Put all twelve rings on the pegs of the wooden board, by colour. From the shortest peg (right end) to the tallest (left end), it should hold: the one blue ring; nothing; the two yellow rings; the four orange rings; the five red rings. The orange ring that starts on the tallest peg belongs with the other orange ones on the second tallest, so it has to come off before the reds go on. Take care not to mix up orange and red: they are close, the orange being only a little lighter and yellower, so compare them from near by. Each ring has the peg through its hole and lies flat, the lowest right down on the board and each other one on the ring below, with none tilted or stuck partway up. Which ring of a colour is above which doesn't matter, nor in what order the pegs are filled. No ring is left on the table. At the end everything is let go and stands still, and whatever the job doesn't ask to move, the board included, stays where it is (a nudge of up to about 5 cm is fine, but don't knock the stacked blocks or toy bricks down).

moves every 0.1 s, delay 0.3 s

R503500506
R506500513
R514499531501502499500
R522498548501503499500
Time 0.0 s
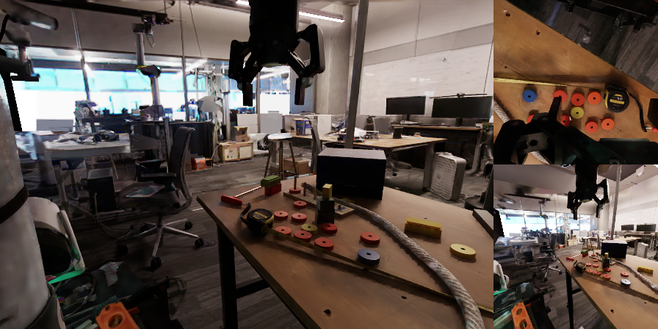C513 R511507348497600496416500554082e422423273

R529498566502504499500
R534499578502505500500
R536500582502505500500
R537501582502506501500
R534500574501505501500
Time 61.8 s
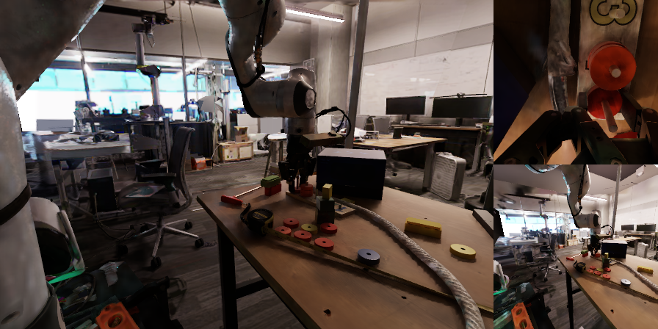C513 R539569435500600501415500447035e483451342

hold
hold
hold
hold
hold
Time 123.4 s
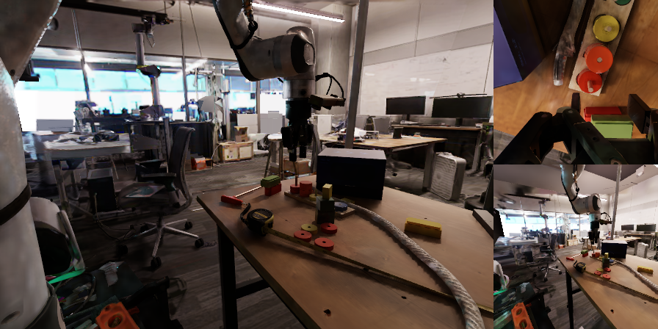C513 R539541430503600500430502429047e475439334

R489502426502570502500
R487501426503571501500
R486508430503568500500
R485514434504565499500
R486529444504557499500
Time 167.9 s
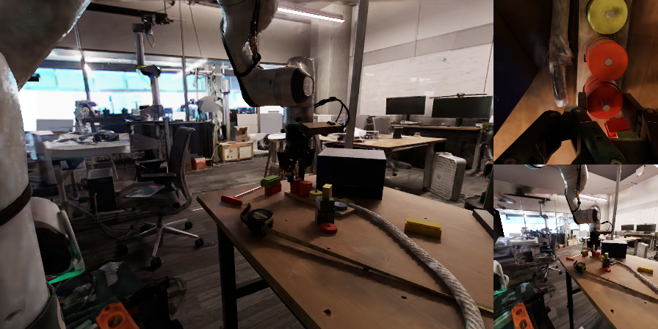C513 R538561435500600500416500445036e480448341

R497487492
R495472487
R495449485
R495429483500501501500
R496426467501506503500
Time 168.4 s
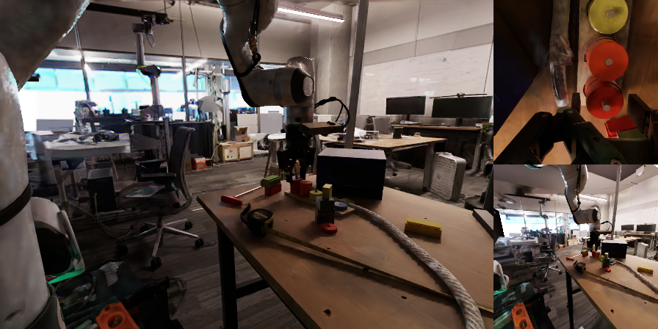C513 R538561435500600500416500445047e479447341

R496430453503511505500
R498452434506518507500
R498473419508523508500
R499489408510527508500
R499497405512529506500
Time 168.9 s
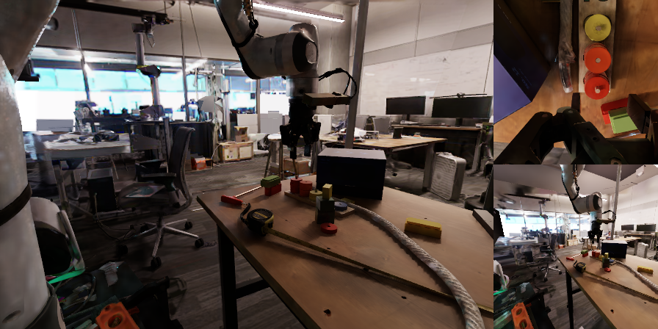C513 R541540430502600503413503450047e475438333

R496500407513529505500
R493499411513527503500
R490507424512523502500
R489516436511518501500
R489530454509512500500
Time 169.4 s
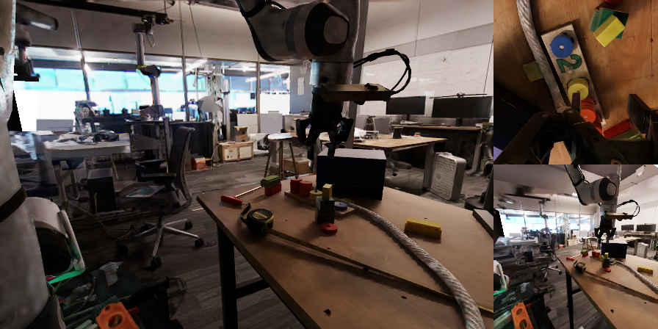C513 R547538399498599515402500482047e468427316

R490542467507508500500
R492549482504504500500
R495552491503502500500
R498549498
R500545503
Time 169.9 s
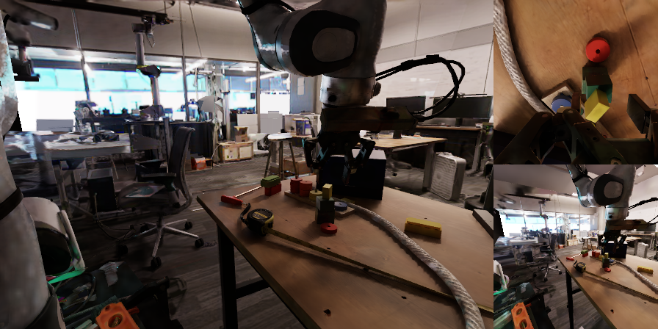C513 R546548378501597525400500505047e462423308

R501535506
R501526507502498500500
R502514507503498500500
R503506508503498500500
R503500508503498500500
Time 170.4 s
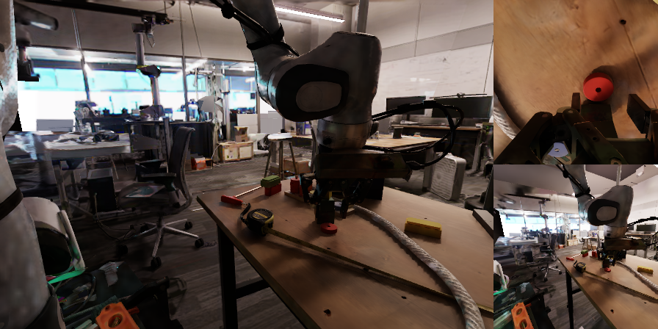C513 R545565375502597525400500507047e469426312

R504498508503498500500
R503498508503498500500
R503498508503498500500
R503498506
R503499504
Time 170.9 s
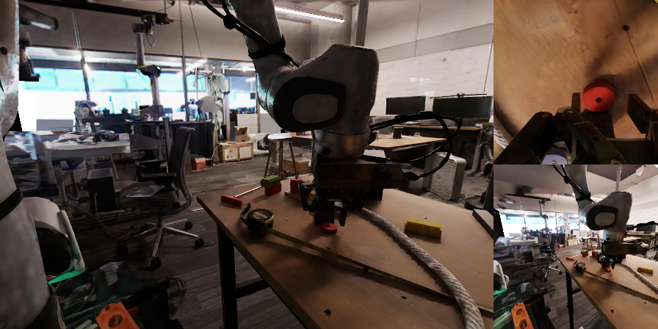C513 R545568375502597525400500507047e471428314

R502501502
hold
hold
hold
hold
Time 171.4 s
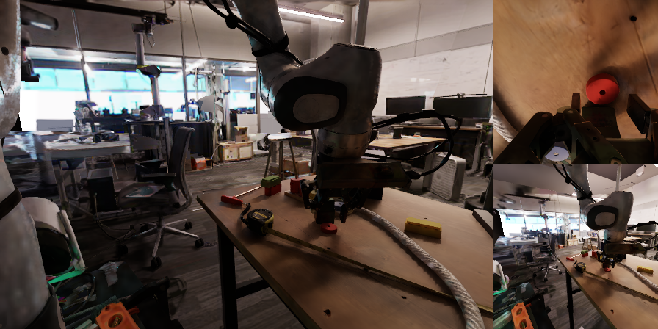C513 R546568377502596528400501505047e472428314

R499499500
R499498500
R499498500
R498499500
R498499500
R498504499
R498509499
R499511499
R499513499
R501510499
R503507500
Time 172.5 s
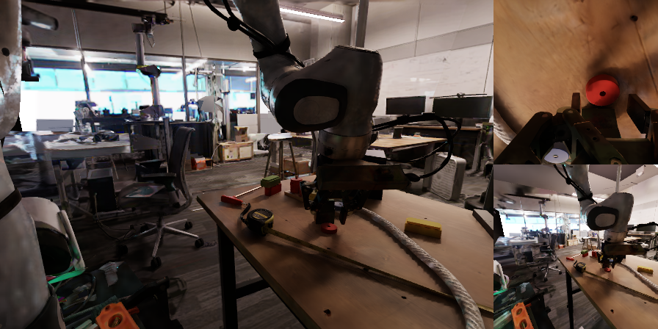C513 R545569377501596528400500505047e472428315

R504504500
R505502500
R504502500
R504502500
R504502500
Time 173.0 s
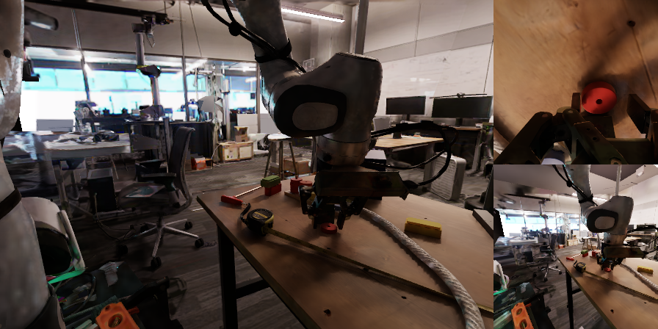C513 R544571377500596528400498505047e474429315

R503502500
R502502500
hold
hold
hold
hold
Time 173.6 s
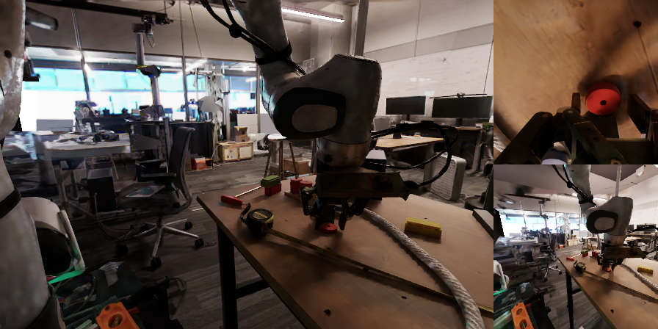C513 R545572377501596528400500505047e474430316

hold
R499500500500500500460
R499500500500500500460
R499500500500500500460
R499499499500500500464
R499498498500500500465
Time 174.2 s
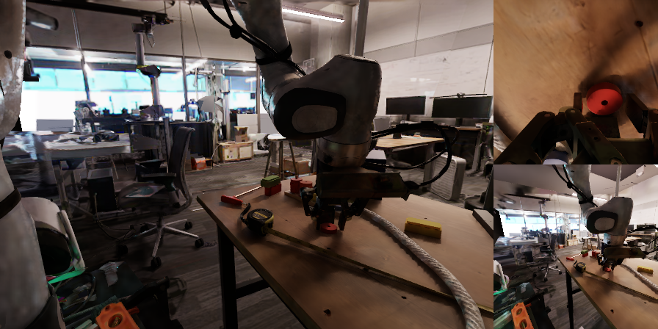C513 R546572377502596528400500505040e474430316

R500497497500500500465
R500496496500500500465
R500495495
R500494495
R499493495
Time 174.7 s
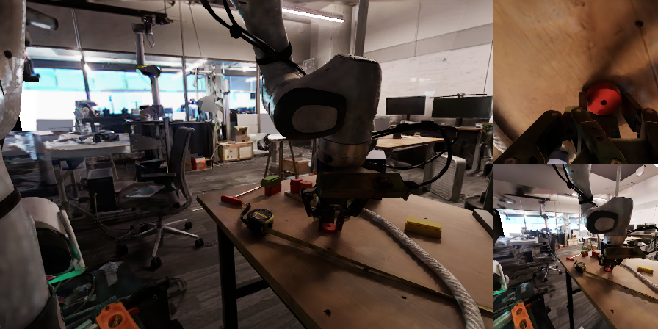C513 R546572377502596528400500505035e474430316

R495479494
R491466492
R490443492
R488424491
R487418489
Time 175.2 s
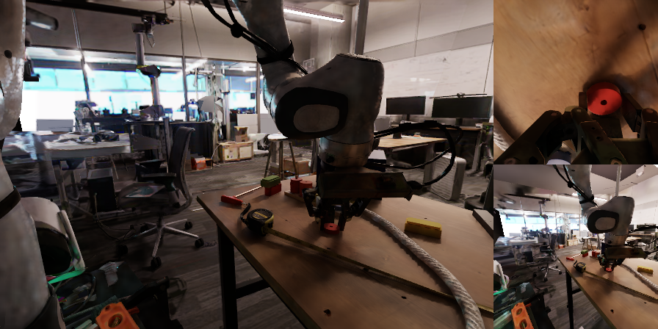C513 R547571376502596528400501505035e473429315

R485419489498502502490
R483438500498498502490
R483457511497495502490
R484479535496489503490
R486493555496484503490
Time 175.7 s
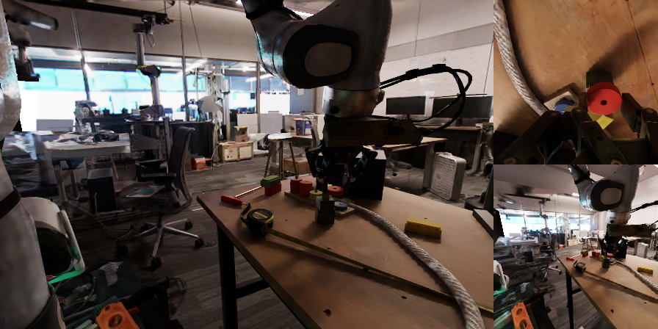C513 R547547377503595530400502503035e462423307

R489502575496479503490
R492508587496475502490
R496511590496473502490
R498513588496473501490
R500520578496476501490
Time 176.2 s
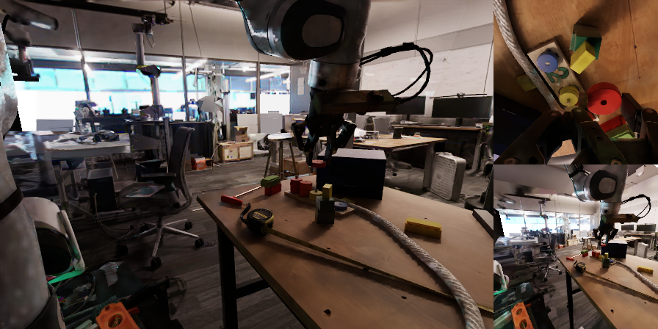C513 R541537394497595530401502485035e460423308

R501526568496478501490
R502534553496482501490
R503538541496485501490
R504535527496489500490
R504530517496492500490
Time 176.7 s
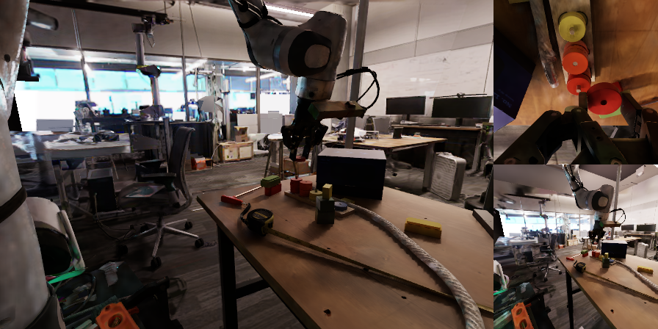C513 R537542425488595528410502456035e473432323

R504520508496495500490
R503511502496497499490
R502505499496498499490
R501502497496498499490
R500501497496498499490
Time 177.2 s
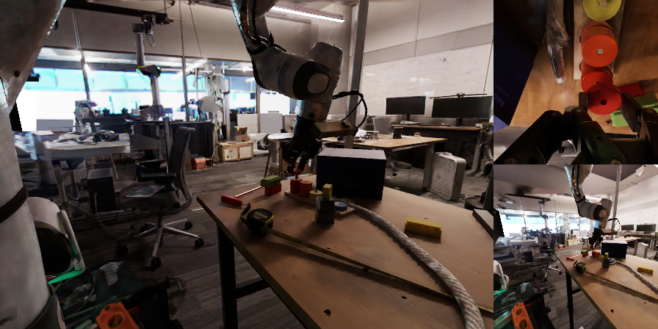C513 R537554435484595526415501447035e480441332

R500501496496498499490
R499502496496498499490
R499502495496498499490
R499502496496499499490
R500501497
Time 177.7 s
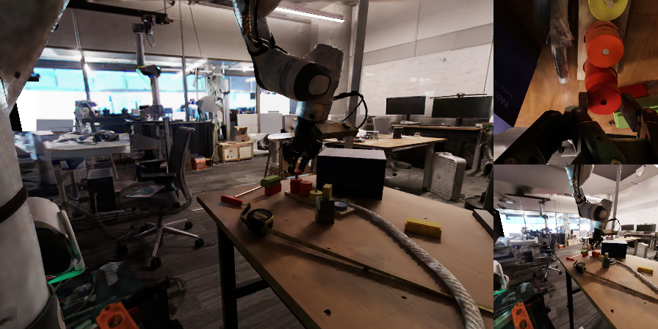C513 R538554435484595526415501447035e481442333

R501501498
hold
hold
hold
hold
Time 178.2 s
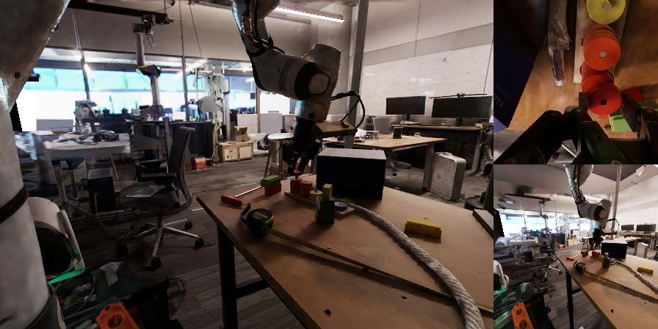C513 R537554434485596523417500444035e481442333

hold
hold
R499500502
R500501503
R500501503
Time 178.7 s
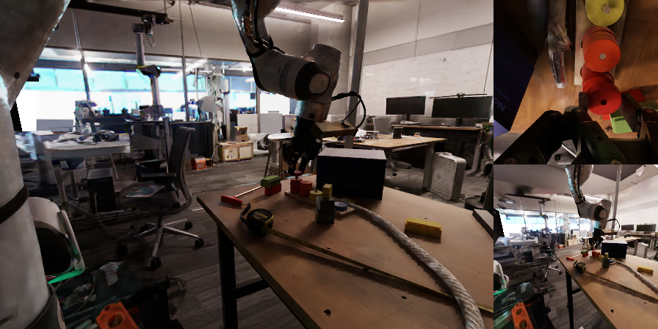C513 R538555434485596523416500446035e481442334

R500501502
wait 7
R500501500
hold
R500502500
hold
R500502500
hold
R501502501
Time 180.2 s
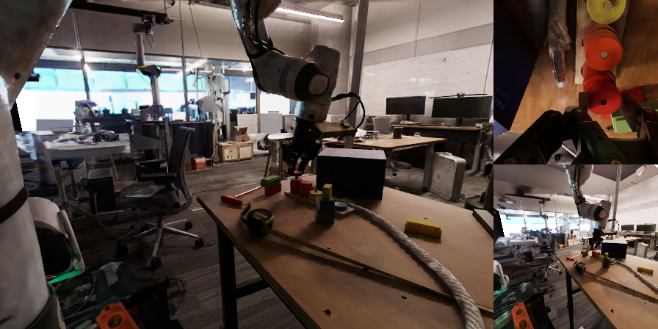C513 R538555435485596523416500446035e481443334

hold
R501502501
R500503501
R500503501
R500504501
R500504501
R500505501
R500505501
R500505501
R500506501
R500506501
R500506501
R500506501
R500505501
hold
R502496501
R501496501
R501496500
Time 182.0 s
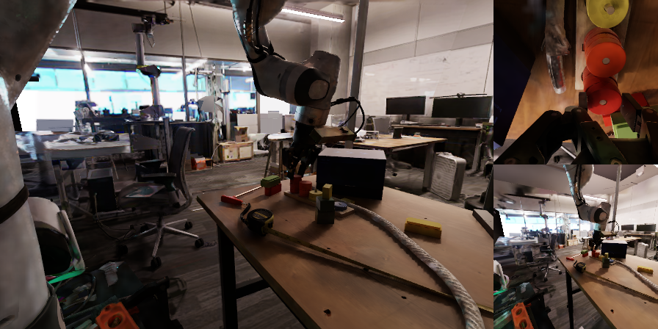C513 R537558435484596522416499446035e482444335

R500496500
R500496499
R500497499
R500497499
R499497499
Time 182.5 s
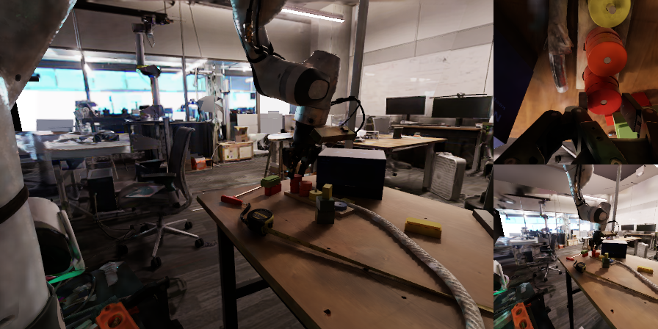C513 R538558435485596523416500446035e482444335

R499497499
R499498499
R499498498
R499500498
R499503499
R499504498
R499504498
R499504498500500501514
R499505498500500501513
R499504498500500501513
R499504498500500501507
R496488495
R494472492
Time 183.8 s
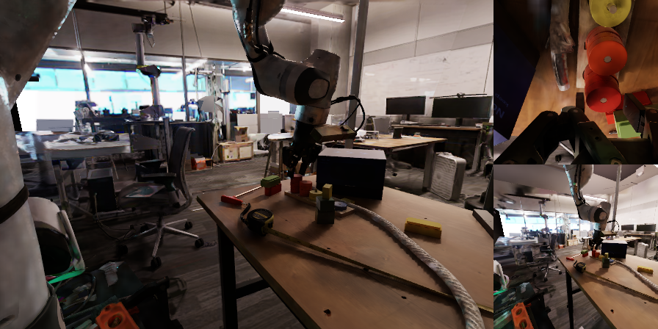C513 R538557436485596523416500446044e482444335

R493447490499500499500
R490425487496500499500
R487425477489500494534
R485433469481502490534
R484455468480503489531
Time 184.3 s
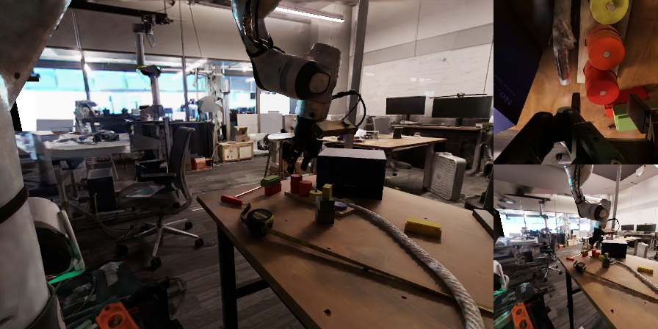C513 R538551435486596523416501445047e480442333

R483475471481504489523
R488490479487504493516
R493499483491504496508
R498500487495504498500
R500499489497504499500
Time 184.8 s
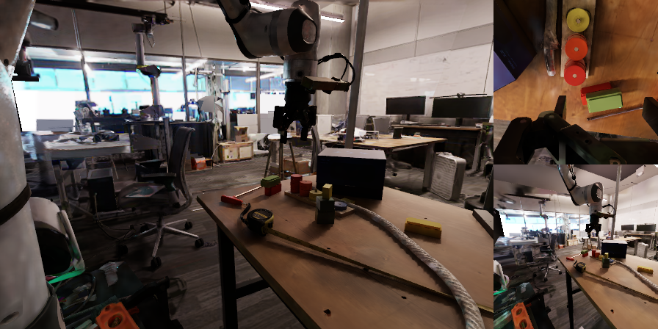C513 R534531427497600506418501443077e471433328

R500497492497504499500
R498496494498503499500
R497496495498503499500
R497496497
R497497498
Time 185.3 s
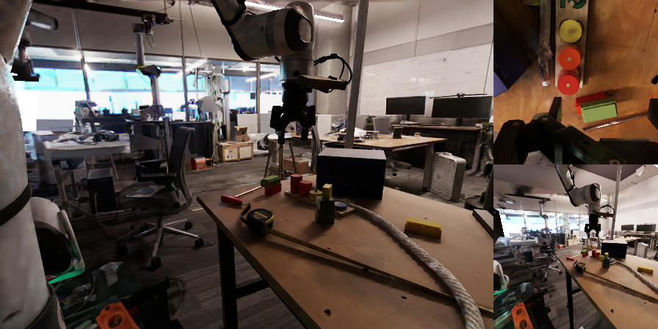C513 R534532425499600501417500444081e469432328

R499499498
hold
hold
hold
hold
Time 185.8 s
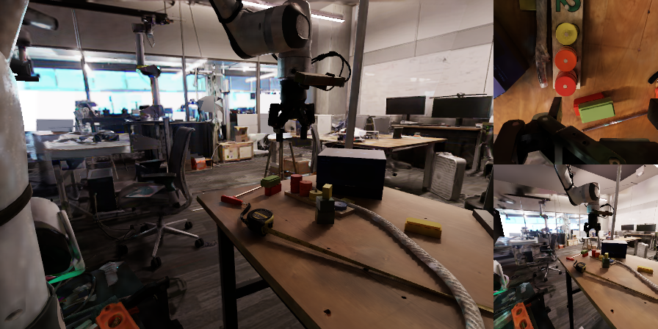C513 R533531424500600500416500446081e468432327

hold
R501500502
R501500502
R500500502
R501500502
